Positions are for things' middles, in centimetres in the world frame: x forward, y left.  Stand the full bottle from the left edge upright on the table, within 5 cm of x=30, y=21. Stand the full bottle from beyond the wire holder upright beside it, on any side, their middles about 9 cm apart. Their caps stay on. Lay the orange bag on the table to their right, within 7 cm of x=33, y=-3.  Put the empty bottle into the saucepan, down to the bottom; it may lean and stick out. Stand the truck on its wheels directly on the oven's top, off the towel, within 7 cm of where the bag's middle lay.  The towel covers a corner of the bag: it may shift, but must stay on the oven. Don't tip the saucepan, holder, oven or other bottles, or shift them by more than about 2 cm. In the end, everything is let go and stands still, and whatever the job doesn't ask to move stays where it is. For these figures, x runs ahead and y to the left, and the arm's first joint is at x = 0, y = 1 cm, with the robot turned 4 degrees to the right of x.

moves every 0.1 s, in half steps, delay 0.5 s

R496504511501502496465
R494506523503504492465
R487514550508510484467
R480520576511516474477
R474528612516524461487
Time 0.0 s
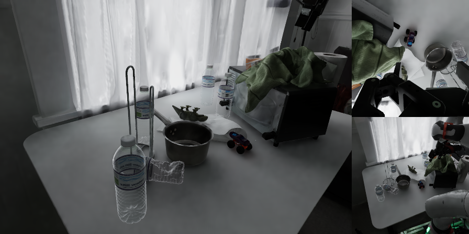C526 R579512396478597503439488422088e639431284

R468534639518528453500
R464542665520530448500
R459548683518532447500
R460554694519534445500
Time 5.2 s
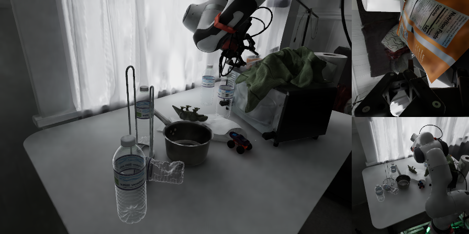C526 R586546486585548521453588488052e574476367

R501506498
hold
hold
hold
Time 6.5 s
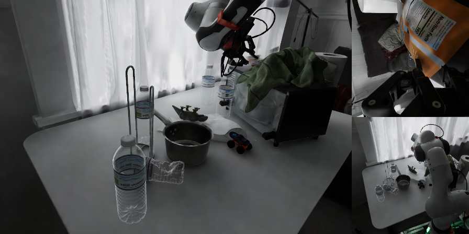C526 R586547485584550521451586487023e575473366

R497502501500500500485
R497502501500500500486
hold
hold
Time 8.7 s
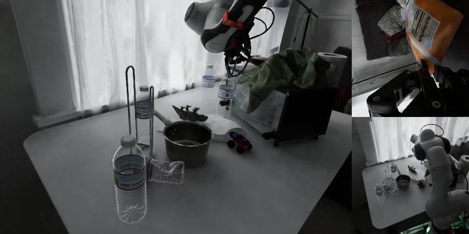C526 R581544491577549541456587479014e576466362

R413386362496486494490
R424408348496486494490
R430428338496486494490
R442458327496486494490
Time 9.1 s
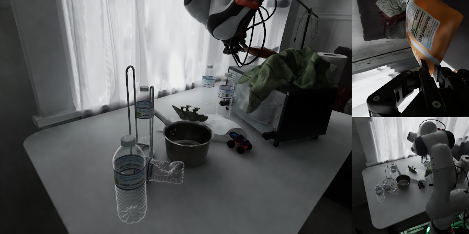C526 R569530481570551550457586474014e578452351

R449478319498488495490
R462502313499490497490
R470518312501490498490
R480534313501490498490
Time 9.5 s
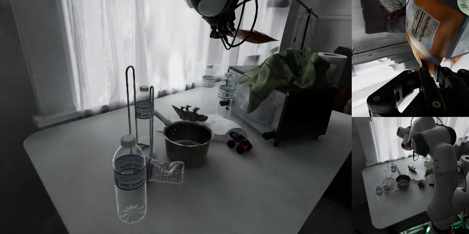C526 R554518465568551554458586471014e578444340

R489544314501492498490
R499558320501492498490
R508568325502492501490
R521582338502492501490
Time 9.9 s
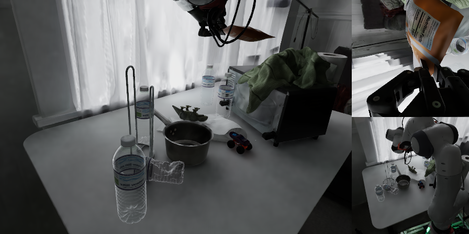C526 R541516441565551557462586467014e581437330

R532592348503490499490
R546606368503490499490
R554620381502490501490
R564634402501490503490
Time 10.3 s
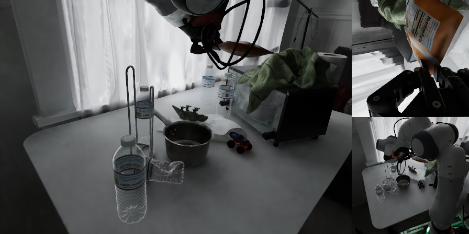C526 R534526416563551559463586465014e582434322

R569644416501490503490
R572650428502490501490
R569650437502488501490
R558648448504486499490
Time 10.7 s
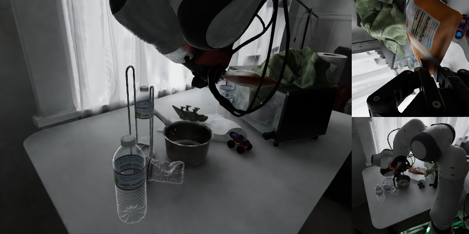C526 R534542394561550562466587464014e581434318

R549644456504486499490
R531626473504488501490
R518610485502492501490
R505580498502494501490
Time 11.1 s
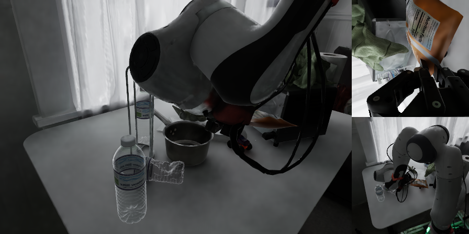C526 R544568379559551563466586462014e574438319

R495556507502494501490
R492530510504494501490
R492510510503492503490
R495498507501492503490
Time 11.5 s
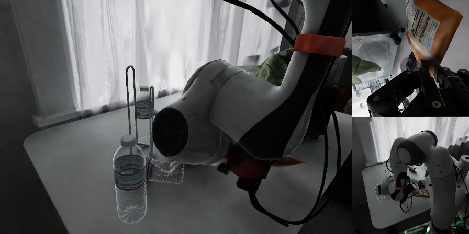C526 R551589373557550565467586461014e563446322

R496492505501492503490
R496492505501492503490
R496492505501492503490
R499492502501494503490
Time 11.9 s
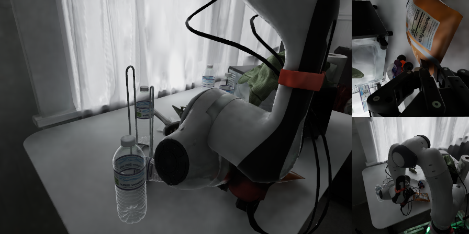C526 R551597373558550565468587462014e557452324

R504492499
R507492498
R508492496
R505492498
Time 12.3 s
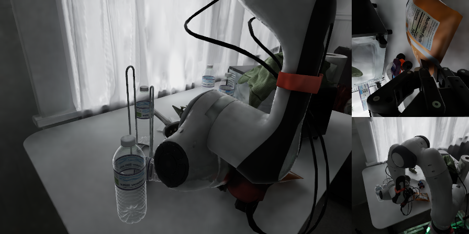C526 R550597373556550566468587462014e557453324

R503494499
R502494501
hold
hold
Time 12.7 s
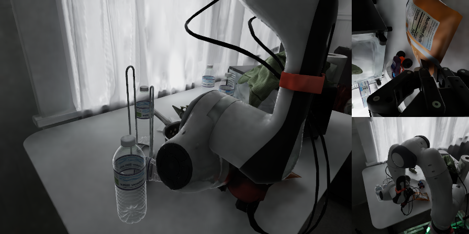C526 R550597374555550567468587462014e557452323

hold
hold
hold
R500500500500500500535
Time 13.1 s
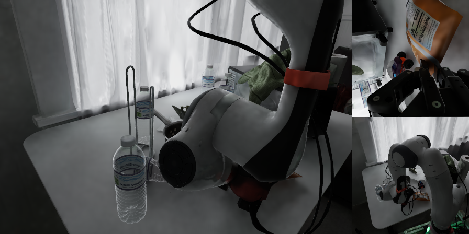C526 R550596373555550567468586461014e558451323

R500500500500500500535
R498500499500500500534
R498500499500500500525
R489496488500500500516
R479492476500500500506
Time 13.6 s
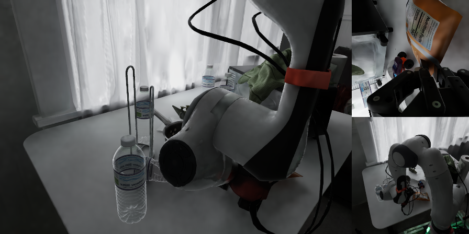C526 R550596373555550567468586462014e558451323

R466488458
R457482447
R466476457497506503500
R478474473495508507500
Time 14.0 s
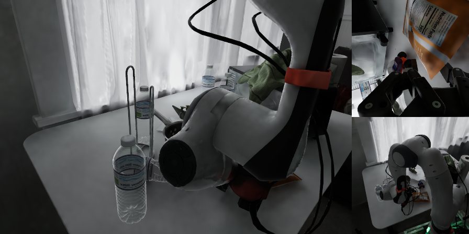C526 R550596373555550567468586461049e558451323

R502470507490510516500
R523468531484510522500
R543468553475512536500
R553462572469512546500
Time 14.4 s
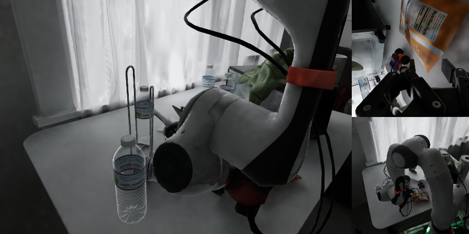C526 R545595368552552568467586460048e559450321

R558458590466512554500
R556454600465512558500
R549456602468510555500
R541460601472508550500
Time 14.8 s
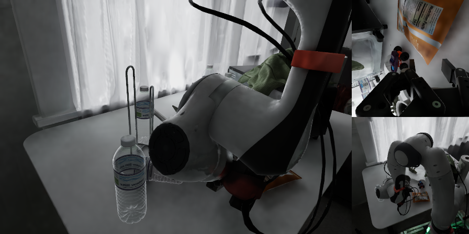C526 R545592370549560563456580458048e566444322

R527470586478504539500
R517478572483502530500
R508488549489500519500
R501494532492500512500
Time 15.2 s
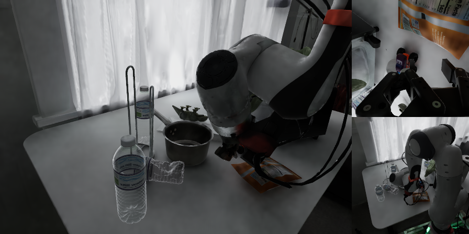C526 R552588386533582548433555451048e583435327

R497498520496500505500
R495498513
R495500513
R497500514
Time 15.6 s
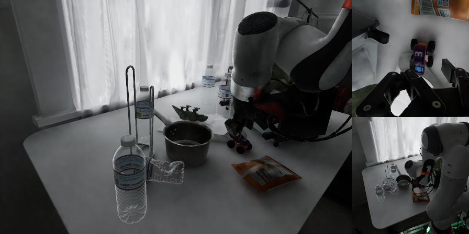C526 R556584397518590539423538449048e593432329

R497500514
R498500512
R500502511
R502504507
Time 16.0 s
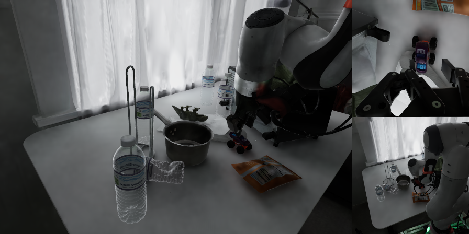C526 R556584399514592537422533448048e595432330

R501504503
R500506500
R498506499
R498504499
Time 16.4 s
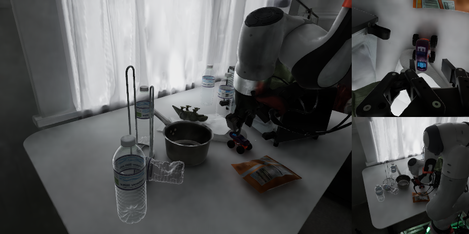C526 R556583400514592537422533448048e595432330

hold
hold
hold
hold
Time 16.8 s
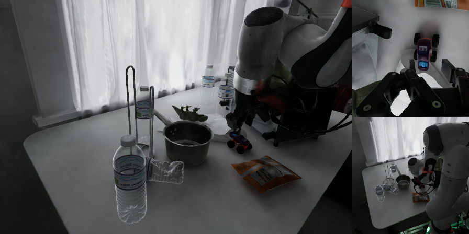C526 R556583400515592537422533448048e595432331

hold
R502510505500502500500
R505522510500504500500
R509542518500506500500
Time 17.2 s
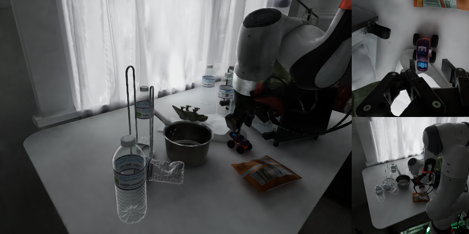C526 R556584400515592537422534448048e593433332

R509558524499508502500
R508566526
R507568528
R504558525
R501546522
R499528516
R497514509
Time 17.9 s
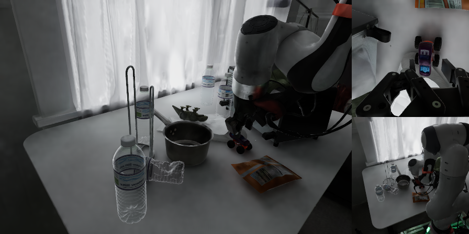C526 R558588402517592536421534450048e591435335

R498506506
R499502504
hold
hold
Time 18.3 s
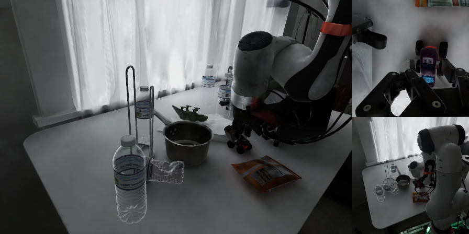C526 R559597405517592535420534450048e586440341

hold
R500502500502500501460
R498500499502500501460
R496500499500500500460
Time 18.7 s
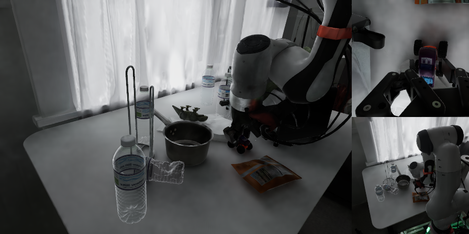C526 R558597406517592535420534450048e585441342

R496500499500500500464
R500504494499500497473
R503506491499500497473
R503506491499500497473
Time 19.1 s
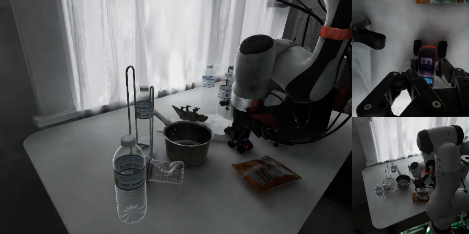C526 R559597406516592536420533451041e585441342

R505506491
R505506491
R505506491
R505506491
